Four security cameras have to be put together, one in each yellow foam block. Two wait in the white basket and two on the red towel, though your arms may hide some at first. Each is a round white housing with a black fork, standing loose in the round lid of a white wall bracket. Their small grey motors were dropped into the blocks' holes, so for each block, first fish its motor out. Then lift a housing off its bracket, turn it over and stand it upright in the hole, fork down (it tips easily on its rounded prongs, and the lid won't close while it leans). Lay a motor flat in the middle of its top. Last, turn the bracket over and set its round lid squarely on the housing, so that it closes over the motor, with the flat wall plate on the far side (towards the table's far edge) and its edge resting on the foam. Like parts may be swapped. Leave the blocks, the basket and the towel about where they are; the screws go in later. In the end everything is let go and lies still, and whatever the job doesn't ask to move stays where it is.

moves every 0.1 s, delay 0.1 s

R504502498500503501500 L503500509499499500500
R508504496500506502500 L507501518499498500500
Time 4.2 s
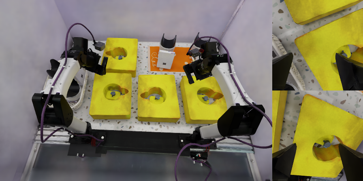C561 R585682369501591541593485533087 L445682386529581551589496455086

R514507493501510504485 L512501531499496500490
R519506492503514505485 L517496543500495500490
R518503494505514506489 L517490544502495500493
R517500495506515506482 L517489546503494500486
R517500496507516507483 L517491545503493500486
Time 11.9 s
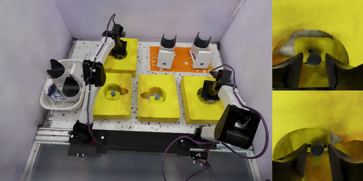C561 R607713355512590542597499475043 L471712435511590541599495484046

R499500500500500501460 L501500500500500501460
R500500500500500500462 L501499500500500500466
R499500500500500500462 L500501500500500501472
R499500500500500500462 L500501500500500501472
L500501500500500501472
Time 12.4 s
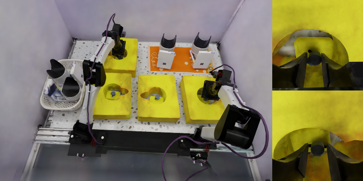C561 R607713355511590543597499475039 L471712435511591541599495484029

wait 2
R500490500 L500492501502500500490
R500480500 L500485501504500500490
R500464500 L500469501508499499490
R501450502 L499454501511499499490
R501440504 L499437501515499498490
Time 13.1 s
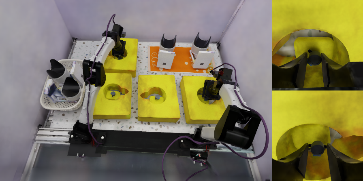C561 R606709355510591540597500475039 L471712435511591541599495484029

R500438502 L500423504519499498490
R486453505500497500490 L498424503518499498490
R473468510498495501490 L496432501516499498490
R464480513497493502490 L494446497512499499490
R460489517497493502490 L484466485505499501490
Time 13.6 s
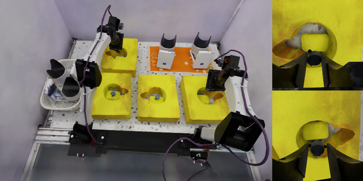C561 R603690359510590543598499480039 L470692434512584553599495485029

R462493519498495501490 L475479475499498502490
R462493522500495501490 L469485467495498503490
R471493519502497501490 L471483474497499502490
R471493520503498501490 L471485472497499503490
R469492522503497500490 L473488468496500503490
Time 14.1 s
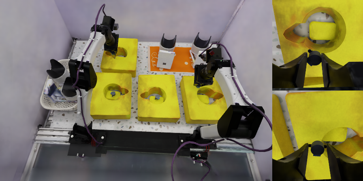C561 R588690365503592539600501491039 L462689427509587549599496488029

R462491526503495500490 L472491462494501503490
R468492523503496500490 L478489470496501502490
R469493520503497500490 L483493478
R469492520504498500490 L488499484499501501490
R462491524505496500490 L492505485
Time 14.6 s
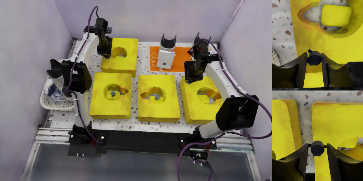C561 R576689372500592538600501498039 L453690418505591542600499491029

R467492520504497501490 L494501491
R467493520504497501490 L495500496504502500490
R467493520505497501490 L497498500506502500490
R462492522506496500490 L499498502507502499490
R462501520506496501490 L499500502506502499490
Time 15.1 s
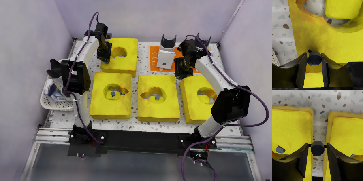C561 R563689378497592539600501505039 L451697414504593537600500490029

R468507518506497501490 L499500502506502499490
R480507516506500501490 L499495503506502499490
R489509515506501501490 L499496502506502499490
R494512512506501501490 L499496502506502499490
R496515510505501501490 L499497501506502499490
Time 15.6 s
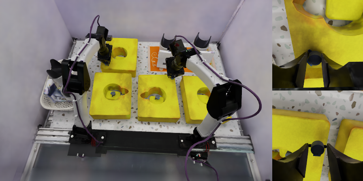C561 R554693382496592540599500510039 L451701414504592538600500490029

R497516507504501501490 L499496501505502499490
R496512508504501501490 L499496501504501499490
R496510509504501501490 L499496501504501499490
R496509508504501501490 L499495501504501499490
R497511507503501501490 L499496501504502499490
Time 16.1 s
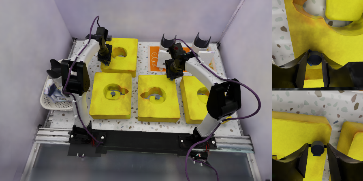C561 R554697382496591541600500510039 L451701414504592539600500490029

R497511506503501501490 L499496501504501499490
R497509506503500501490 L500496501503501500490
R497506506503500501490 L499496501
R497503506503500501490 L499496501
R497502506503500501490 L499496501
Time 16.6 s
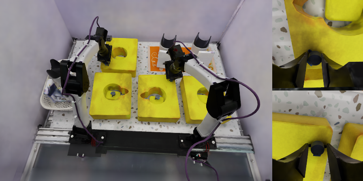C561 R554700382496591541600501510039 L451701414505591541599499489029

R498502506 L499496500
R498502505 L499497500
R498502504 L500497499
R499502503 L500498499
R499501502 L500498498
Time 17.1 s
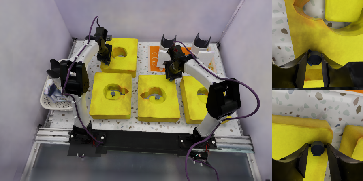C561 R553701383495590543600501510039 L451700415506590542599499489029

L500499498
hold
hold
hold
hold
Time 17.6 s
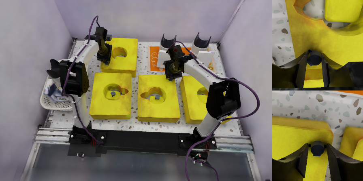C561 R553701384495590544600501510039 L451700415506590543599499489029

hold
hold
R500500499500500499514 L500501498499500500514
R500500499500500499513 L500501498499500500511
R500500499500500499512 L500501499499500500510
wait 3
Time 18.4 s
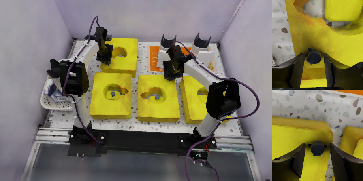C561 R553701384495590544600500510051 L451700414506591542599499489039

hold
R500491499 L500491501
R500481499 L500482501
R500468499 L500470502
R499454501 L501460505
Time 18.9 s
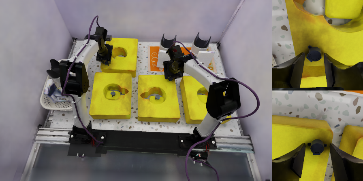C561 R553700383496590543600500510051 L451698413505591540599499489039

R506450511503503500500 L501464504
R515453516504505499500 L500475500
R519465515502506499500 L500489497
R526476519502507498500 L500499497497500500500
R533483525503509497500 L501503500
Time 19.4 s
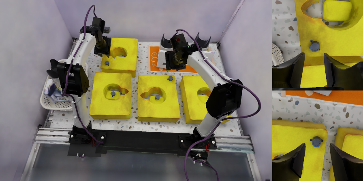C561 R554685389497588548600500507051 L451685415506590544599499489039

R536483531505510496500 L501505502
R528484526505507497500 L501505503
R528482528507507497494 L501505503
R530482529508507497494 L501505504
R535480536509508497495 L501505504
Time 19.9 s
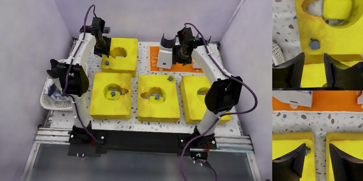C561 R564682397505587550600497496048 L451685414506590543599499489039

R530482531509506497500 L501504504
R530482533510506497500 L501504503
R530481534511506497500 L501503503
R534478541512507496500 L500502501
R530479536511506497500
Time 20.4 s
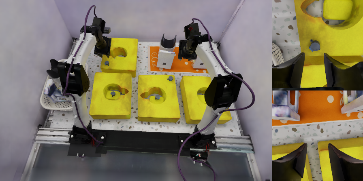C561 R575681406512583554599495486045 L451686415506590542599499489039

R532480535511507496494
R532480535512507496494
R536478540514508496495
R532479534512506497500
R534480534512507497500
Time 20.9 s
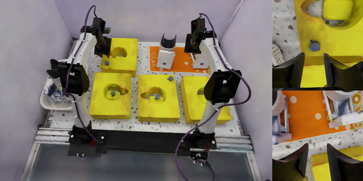C561 R585679416521578559597493476039 L451686415506590542599499489039

R535478535513507496500
R539477540514508496500
R533479533512506496500
R535481533513507496500
R537481533513507496500
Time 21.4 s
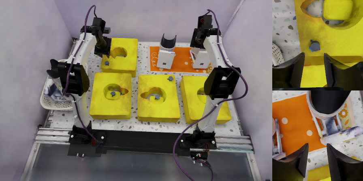C561 R597678426528573563594492466039 L451686415506590542599499489039

R539479537515508496500
R534479532513507496500
R533480527512506496500
R528479524511505496500
R527478524512505496500
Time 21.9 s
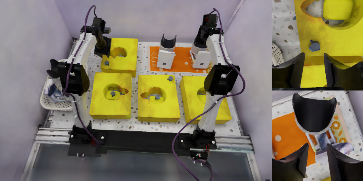C561 R607679435536567565591493458039 L451686415506590542599499489039

R527478522511505496500
R524480518510504497500
R522480516509504497500
R519480514509503497500
R519480514509503497500
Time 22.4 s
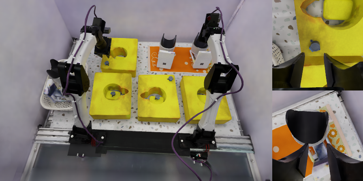C561 R612678439540563567588493454039 L451686415506590542599499489039

R519480513509503497500
R519480513509503497500
R519480513508503497500
R516480511508502498500
R514480509507502498500
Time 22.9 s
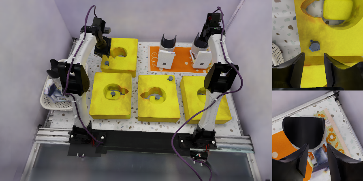C561 R615678442542560568587494452039 L451686415506590542599499489039

R512481506506501498500
R511481506506501498500
R511481506506501498500
R511481506506501498500
R510483506506501498500
R507487504504501498500
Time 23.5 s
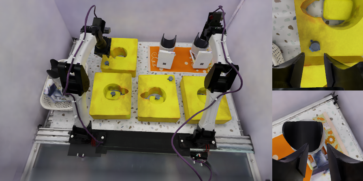C561 R617676443543558569587495451039 L451686415506590542599499489039

R503494502
R500497501
hold
R498502500
R498502499
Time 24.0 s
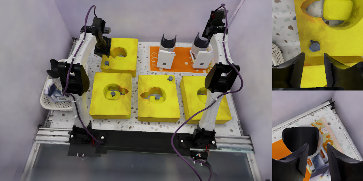C561 R619673444545555571586495450039 L451686415506590542599499489039

R498502499
R498502499
R498502499
R498502499
R499502499
R499502499
R500502499
R500503499500500500500
R501504499501500500500
R502508501503500499500
R504509502505500497500
R506504506507500497500
R507492509509500497500
R508481512511500497500
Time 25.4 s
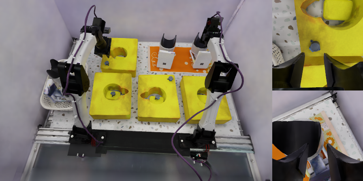C561 R619685444545557569586492450039 L451686415506590542599499489039

R509483511510501498500
R509490507506501498500
R509496504504501499500
R510501504
R510505504
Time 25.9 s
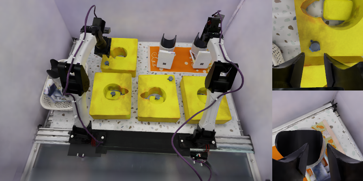C561 R620682448546550573586494450039 L451686415506590542599499489039

R510508505
R509511505
R507510504
R506505503
R505499502
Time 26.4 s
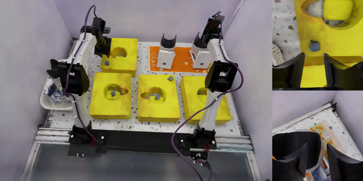C561 R622684448546551573586494449039 L451686415506590542599499489039

R505497502
R505498502
R505498502
R503499501
hold
